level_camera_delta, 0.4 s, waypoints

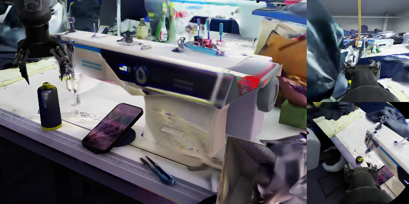R -264 284 786, -10 93 36, 96 -1 27, 76. L -553 193 1523, 65 28 71, 73 0 -68, 90. Camera 419, 0 40 92, 100 0 0

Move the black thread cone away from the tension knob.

R494554520500500500501
